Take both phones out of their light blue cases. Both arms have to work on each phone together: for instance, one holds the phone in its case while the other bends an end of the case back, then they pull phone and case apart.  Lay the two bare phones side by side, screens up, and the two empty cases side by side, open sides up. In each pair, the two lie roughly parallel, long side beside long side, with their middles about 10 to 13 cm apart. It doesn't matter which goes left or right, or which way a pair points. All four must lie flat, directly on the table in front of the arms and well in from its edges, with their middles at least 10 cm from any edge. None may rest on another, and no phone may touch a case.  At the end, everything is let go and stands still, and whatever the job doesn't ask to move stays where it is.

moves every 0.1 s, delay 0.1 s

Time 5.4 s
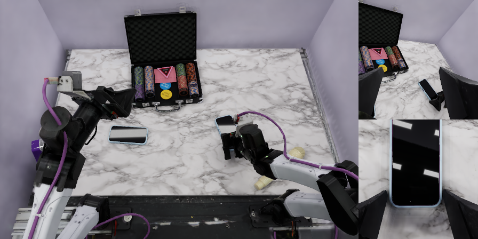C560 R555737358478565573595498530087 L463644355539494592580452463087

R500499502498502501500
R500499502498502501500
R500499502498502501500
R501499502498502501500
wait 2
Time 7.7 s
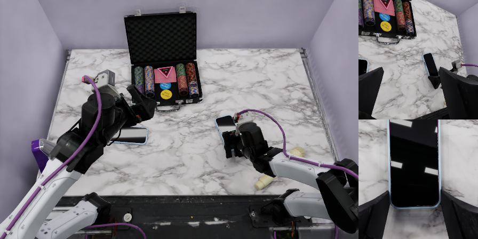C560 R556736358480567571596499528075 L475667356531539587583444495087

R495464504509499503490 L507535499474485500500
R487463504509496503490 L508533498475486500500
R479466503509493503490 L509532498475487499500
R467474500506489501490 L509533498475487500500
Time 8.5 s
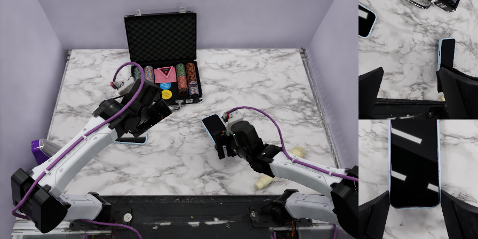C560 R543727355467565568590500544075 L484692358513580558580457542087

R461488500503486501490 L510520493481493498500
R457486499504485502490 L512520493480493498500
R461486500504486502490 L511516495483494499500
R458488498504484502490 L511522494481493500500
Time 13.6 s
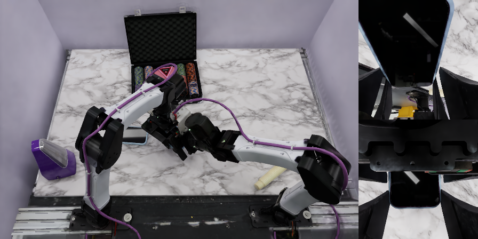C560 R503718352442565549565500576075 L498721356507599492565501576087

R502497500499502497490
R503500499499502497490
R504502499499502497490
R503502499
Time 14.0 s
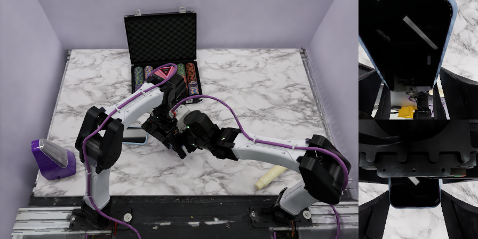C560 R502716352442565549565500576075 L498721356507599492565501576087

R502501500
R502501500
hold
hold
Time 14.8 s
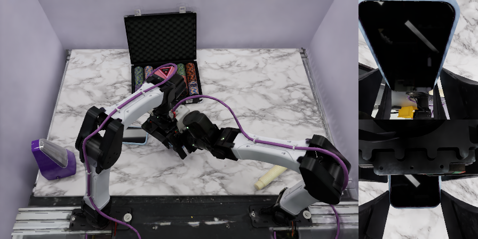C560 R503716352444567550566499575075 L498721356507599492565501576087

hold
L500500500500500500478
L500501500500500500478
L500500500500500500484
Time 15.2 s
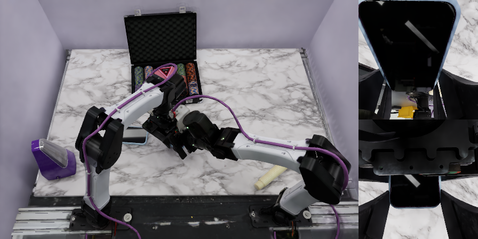C560 R503716352444567550566499575075 L498721356507599492565501576078

L499500500500500500490
R501504499505500506490 L499500499500500500490
R502507498510500512490 L499501500500500500490
R503511497515500518490 L499500499
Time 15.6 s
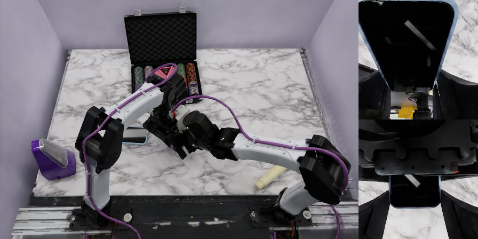C560 R503717352443565551566500575075 L498721356507599493565501576075

R504513497517500519490
R504515497518500519490 L500500499
R504517497518499518490
R505518497518499518490
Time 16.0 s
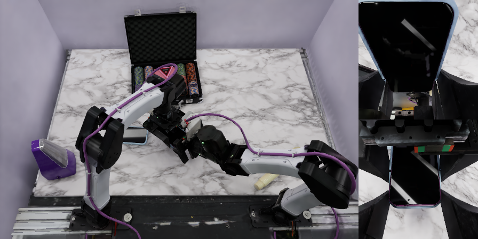C560 R503718351432542560567502575075 L498721356506600493566501575075

R504521497518499517490 L500499499
R505519497513500511490 L501499498
R507516496508500504490 L503498497498499497490
R509513496503500498490 L506496497498499496490
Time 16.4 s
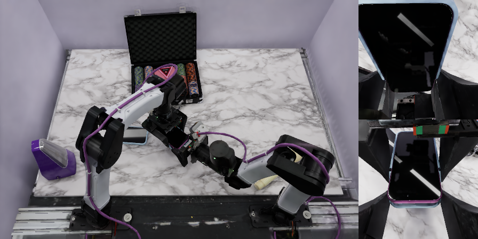C560 R502720352426518564566504575075 L496722356504600494566502575075

R509513495502500495490 L506496497498499496490
R508511497501500495514 L505496497498499497490
R507509497501500495513 L505496498499499497490
R506507498501500495511 L504497498
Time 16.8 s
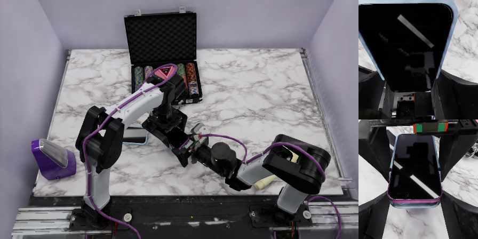C560 R502720352426515565566504575080 L498722356507599492565502576075

R504507498500499495500 L498499502
R504505498496499492500 L494501504504502504490
R503503498493499489500 L493501504504503504490
R501499498490500484500 L493501504503502504490
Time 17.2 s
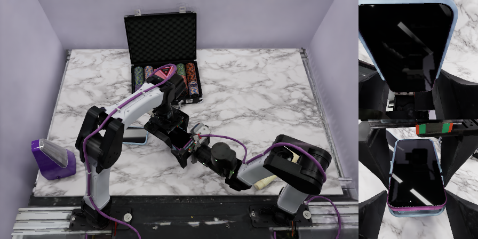C560 R502719352426516565566502575086 L499721355511599489563501577075

R502501497487500481500 L494500504503502503490
R506515495486500480500 L496500502502502502490
R509522494485500480500 L497499501
R511523494485501481500 L498499500
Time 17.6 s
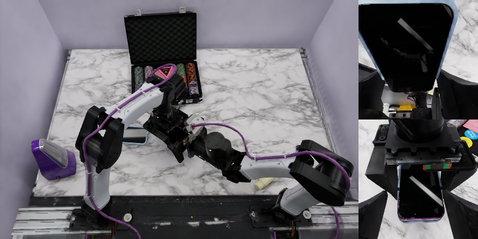C560 R500711353427525564566500575086 L498722356508599492564501577075

R510519494485501481500
R510516493488501485500
R511515493488501485500
R510514492487501484500 L501498499
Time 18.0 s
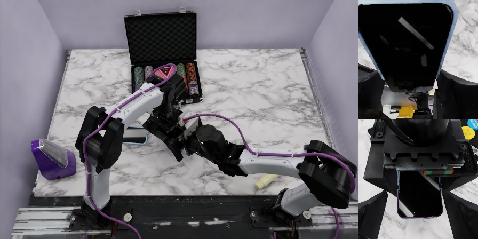C560 R499712353431538562566499575086 L498722356508599492565501576075

R509513493488501486500 L501498499
R509513493491501490500 L501498499
R512518493492501492500 L501498499
R512518493494501493500
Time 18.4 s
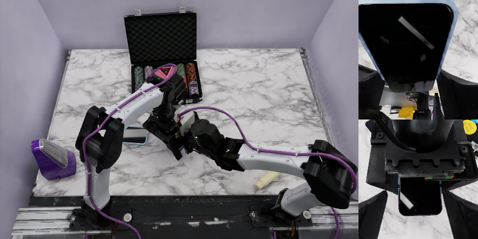C560 R499711353434546560566498575086 L498722356507599492565501576075

R510515494494501494500
R509514495495501495500
R508512495496501496500
R505508497497500497500
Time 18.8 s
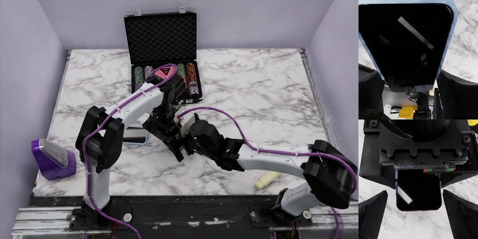C560 R501713352436550559567498574086 L498722356507599492565502576075

R504505498
R503503499
hold
hold
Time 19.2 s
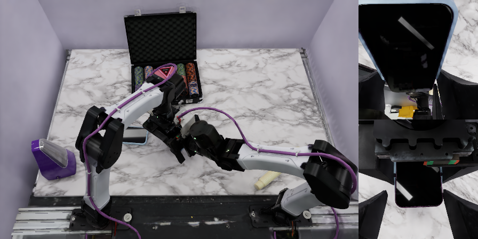C560 R502715351438553558567498574086 L498721356507599492565501576075

hold
hold
R499499499500500501470
R499499499500500501470
R499500499500500501478
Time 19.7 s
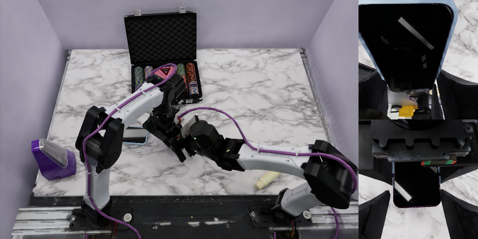C560 R502715351438553558568498574075 L498721355507599491565502576075

R498500499500499501485 L501500503
R498500499500499501485 L502501503
R499500499500499501485 L502501503
L501501502
L501500502
L501500502
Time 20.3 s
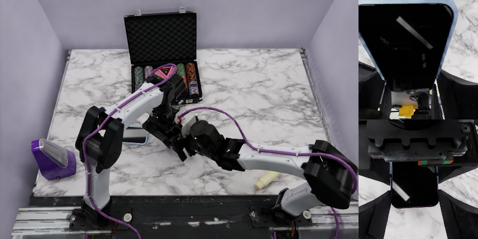C560 R502715351438553558568498574072 L497721355507599491565503576075

L501501502
L501501502
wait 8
R499497501499500498490
R500495502497500496490
R499492502495500495490
R499489502494500494490
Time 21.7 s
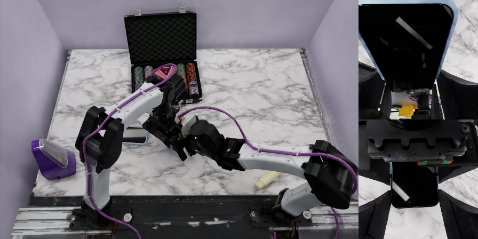C560 R503714352439554558568498574072 L498721355507599491565502576075

R497487502494500493490
R496486503494500494490 L498501501
R495488503496500496490 L497502501
R495492503497500498490 L496504501501500503490
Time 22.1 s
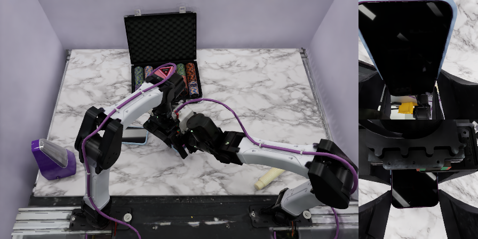C560 R503712352443561555567497574072 L499720355510599491565500576075

R494494502 L496505501500500503490
R495497501 L496505500500500503490
R495498500 L497504499
R495498501 L497504499
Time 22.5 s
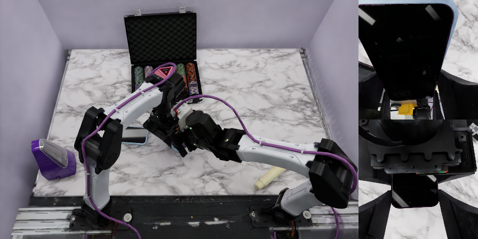C560 R503711352443562554567497574072 L499720356510599492565500576075

R496499501 L497504499
R497499500 L498504499
R498500499 L499503498
L500503497
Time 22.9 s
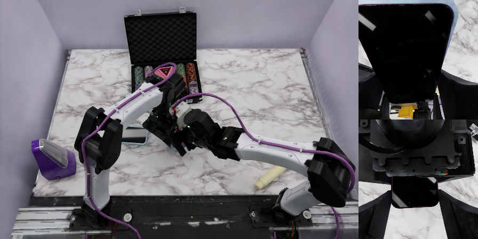C560 R502710353443563554567497574072 L498720356508599493565500576075

L500503497
L500503497
L500503498
L500502498
L500502498
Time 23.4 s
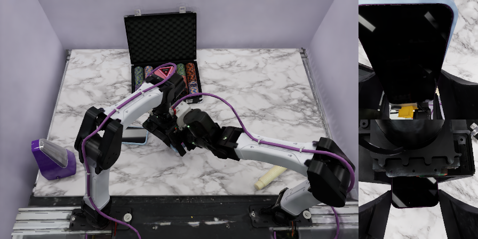C560 R502710353443563553567498574072 L498721356508599493565501576075

L500501498
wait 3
R503498497 L500500500
R507497494 L498501501
R517495484 L496501504
R527492476 L493502507
R537489468 L490502511
R541490465 L487501515
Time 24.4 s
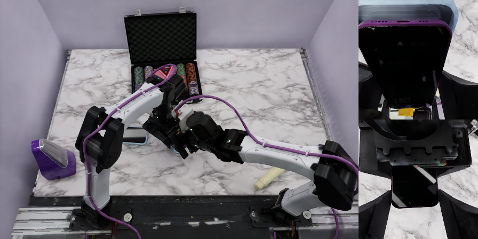C560 R505709349443562553567498574072 L497722355508599490565503576075

R532496475 L489500513
R533501475 L489500514
R536504474499501497490 L490500515503501500490
R531507478499501497490 L491500513503501500490
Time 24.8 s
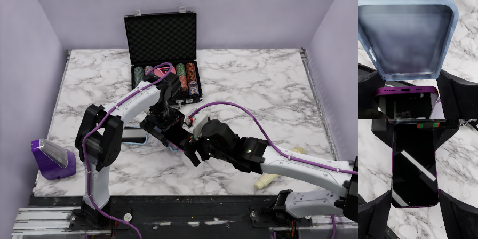C560 R513704341441560554567499574072 L495723357508599489564503576075

R538510488500504498490 L495503513504503501490
R542515500501507498490 L501505512505506501490
R550523517502512498490 L507508507505509502490
R552523528504515498490 L511509504505511503490
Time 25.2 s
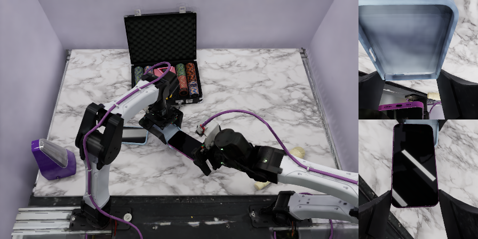C560 R522705335440560552566501575072 L494725361508599492565501576075

R548521535506515500490 L514509502506511503490
R533515527506510499490 L512504501505510502490
R530512528508509501490 L509504501504508501490
R530509530509509502490 L505505502503506501490
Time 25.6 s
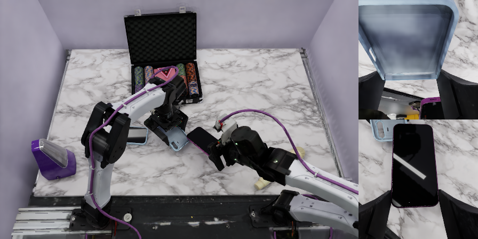C560 R535712341448562559575501566072 L497729361505600495571500570075

R536512535510510502490 L505508501503506502490
R533510531509510501490 L504507499502506502490
R530509530510509501490 L502509497501505502490
R530508530510508501490 L499510496500504502490
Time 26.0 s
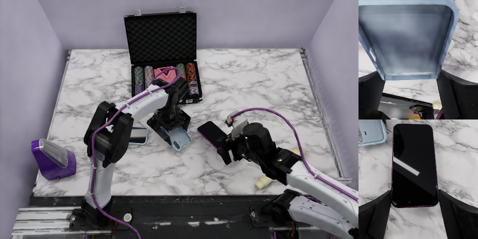C560 R543716348453559565581501558072 L499732362505600498573497568075

R535511534510509502490 L497512496499503502490
R532509530510509500490 L496510495499503503490
R531510529510508500490 L497510495499503502490
R530512528510508500490 L497510495499502502490
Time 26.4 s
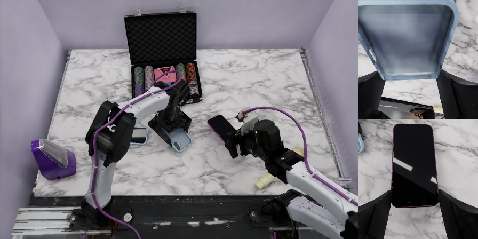C560 R552720356457556571586502551072 L500735363505600499574497568075

R537514533509509501490 L497511495499502502490
R533511528509509500490 L497509495499502502490
R531510527510508500490 L497509495499502502490
R530510528511507500490 L498510495499502502490
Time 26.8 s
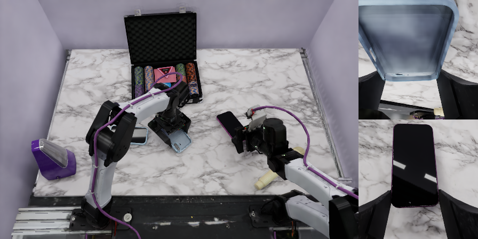C560 R560726362462554575590503543072 L499736363505600500574497568075

R526509524510506499490 L498509495498502502490
R524511519509506498490 L498508494498502502490
R515509513510504498490 L498507494498502501490
R511510510509502498490 L498506493498502501514
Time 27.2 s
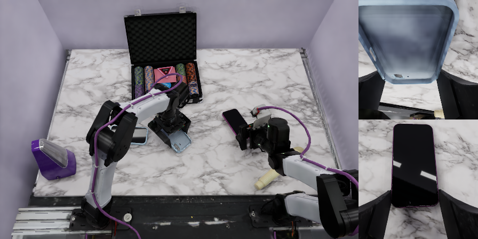C560 R565731367465552578592504538072 L499738363504600500574497567075

R512514507507503498490 L499505493498502501512
R512509506507503497490 L498503493497502501510
R513509503506503497490 L499501494498502501500
R513508500504504497490 L499499495
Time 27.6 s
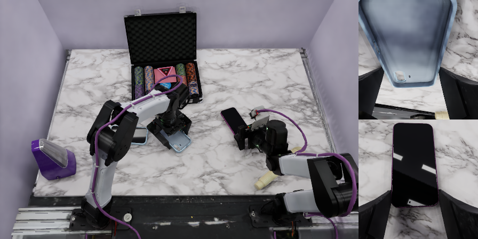C560 R565734370464548580592503540072 L499739363504600500574497567086

R513506498503504497490 L499499495
R514505497502504496516 L500494496
R514505497501504496516 L500489497
R514505497501504496514 L498477498
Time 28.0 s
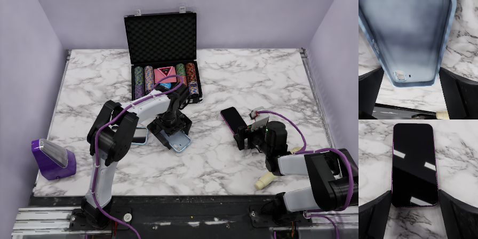C560 R565735370463545581592503540079 L499739362504600499575498566086

R514507496500504496500 L497465501
R513508495499504496500 L492458505501495499500
R510507496499503497500 L485456507502490498500
R506500498499502498500 L472463508503483498500
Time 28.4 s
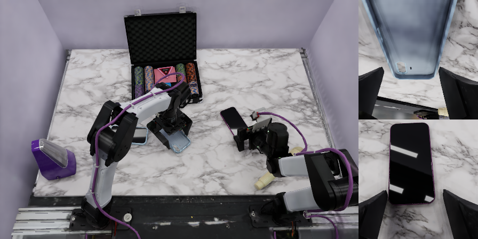C560 R567735370465545582592501539086 L499735361502600496576501566086

R504495500 L462468511505476498500
R503485500 L454477512505471498500
R502478500 L451484512504469499500
R502472501 L454487515506469499500
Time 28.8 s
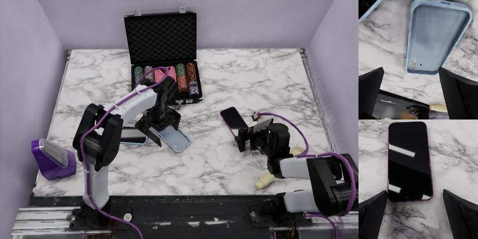C560 R568734369466545583592500538086 L488729361503600497562500578086

R501471502 L455488518507469499500
R501480500496501499500 L456488519508469499500
R501491497494501499500 L456487520509470499500
R501499497494501499500 L468488518508477499500
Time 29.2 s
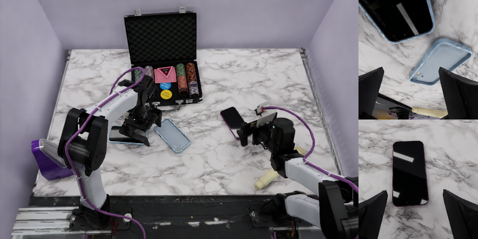C560 R568724370466542584593498538086 L474729363503600498539500592086

R501501498495501499500 L471490516508479500500
R500498500497501500500 L474492515507482500500
R500495502 L473493513507482500500
R499493503 L477491513507485500500
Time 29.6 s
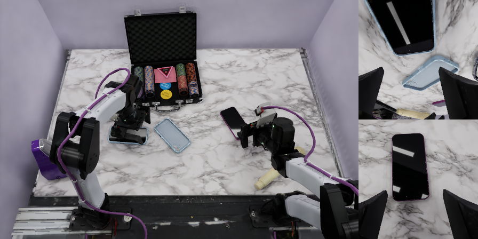C560 R568725369467546582593499538086 L467729365503600501522498597086

R499492504 L483494512507488501500
R499493504 L487496512506490501500
R499496502 L487499511506491501500
L486500511506491501500
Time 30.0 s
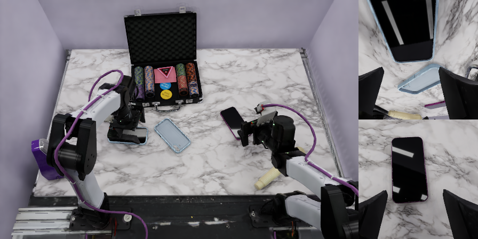C560 R568724370467546583593499537086 L463730366503600502514497599086

L487499510506492501500
L490499510505493501500
L492499511506494501500
L492500510505495501500
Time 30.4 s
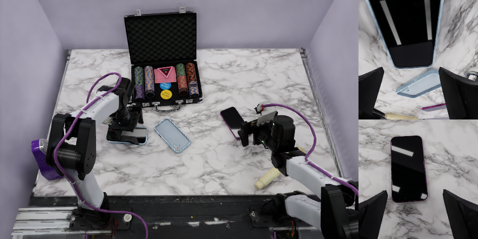C560 R568724370468547583593499537086 L462732366503600503511497599086

L492499509505495501500
L492497509504495501500
L492496509504495501500
L492496508504495501500
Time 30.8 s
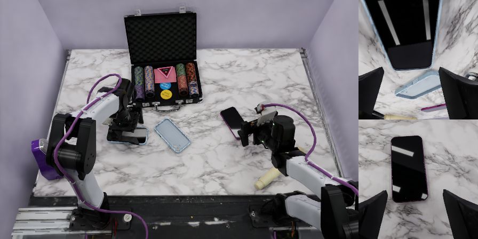C560 R568724370468547583593499536086 L462733366503600504511495599086

L492496508504495501500
L492496508504495501500
L493495507503496501500
L495495505503497501500
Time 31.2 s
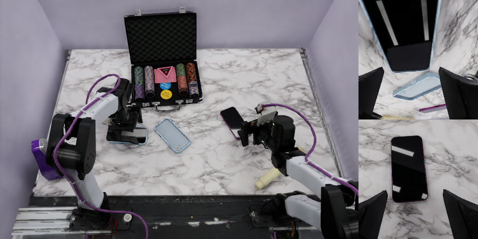C560 R568724370468547583593500536086 L460733367503600505509494599086

L498495503
L500495502
L500497501
hold
